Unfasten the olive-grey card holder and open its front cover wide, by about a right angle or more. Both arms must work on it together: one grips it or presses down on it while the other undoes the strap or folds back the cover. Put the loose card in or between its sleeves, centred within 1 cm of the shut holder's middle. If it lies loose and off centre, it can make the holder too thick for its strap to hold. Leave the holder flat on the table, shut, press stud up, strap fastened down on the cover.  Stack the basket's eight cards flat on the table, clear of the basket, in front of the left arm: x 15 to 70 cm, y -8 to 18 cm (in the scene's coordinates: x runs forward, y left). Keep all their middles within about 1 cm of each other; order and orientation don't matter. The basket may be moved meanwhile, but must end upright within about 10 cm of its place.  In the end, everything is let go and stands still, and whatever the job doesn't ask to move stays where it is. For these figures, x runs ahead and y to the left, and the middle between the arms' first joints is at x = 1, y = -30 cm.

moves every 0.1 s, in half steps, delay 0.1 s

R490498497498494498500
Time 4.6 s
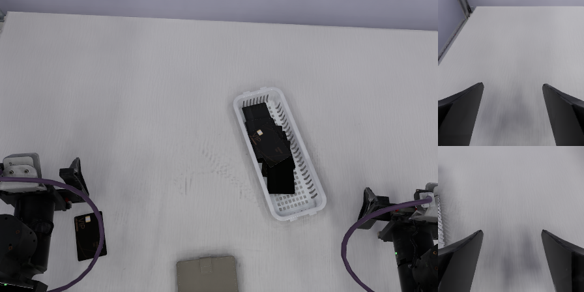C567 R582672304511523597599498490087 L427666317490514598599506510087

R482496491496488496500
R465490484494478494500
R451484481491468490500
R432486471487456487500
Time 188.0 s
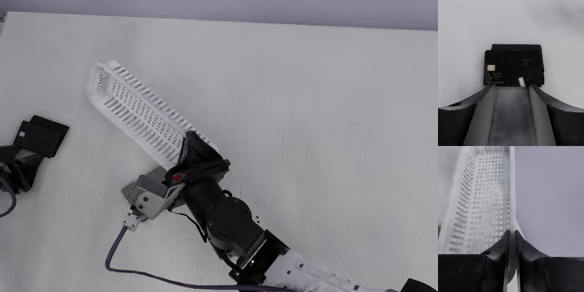C567 R491649321448505585545417532008 L407686330532528591595498467050

R615516478460528546493 L489450483504498504510
R585516482470522534493 L493452486504498504507
R585520482470522532493 L489444483508500506511
R587524479468522534493 L491448478506502504511
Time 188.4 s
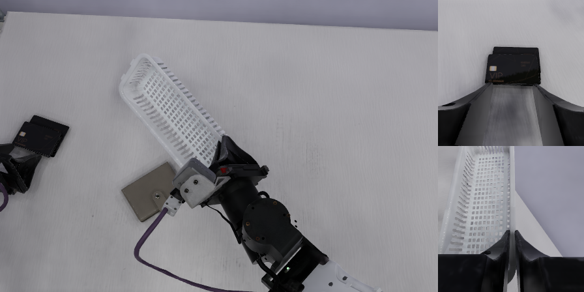C567 R504649320456509589563432538008 L406681329531529591595497468061

R577526478471518528493 L493460478504502504508
R585526480472520530493 L497466486506502506500
R583526476470518534493 L504482492506504506500
R571530474473514527493 L506492494506506506500
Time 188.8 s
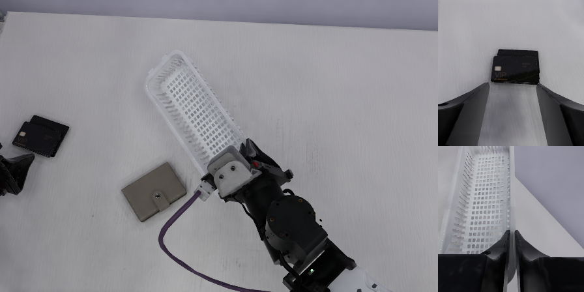C567 R515651319463515592574445539008 L404676326530529591595496470069

R579532476470516530493 L504488496506506506500
R575532474470514534493 L504486498508504506500
R561534473471510528493 L502484500508504506500
R571536470470514530493 L500484502508502506500
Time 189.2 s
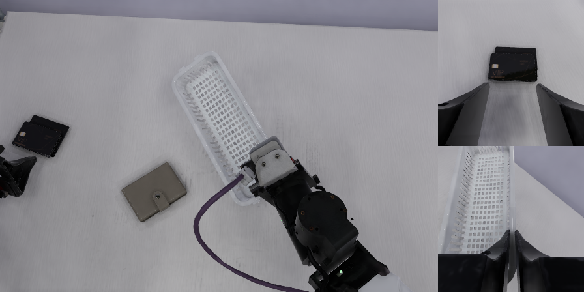C567 R526654318468521593584460538008 L405677325531530590595496469069

R570538468468514532493 L496482506508502506500
R556536467471510526493 L496484506508500504500
R570540468470514530493 L496490504
R568542466468512532493 L496496502
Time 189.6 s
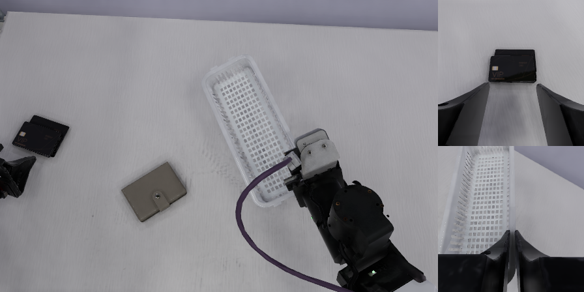C567 R537656317473527592591475534008 L405676326531528591595499468069

R552542465471508528493
R550548467471510526493
R536556466471508528493 L502504498
R528572466477504521493 L502506498
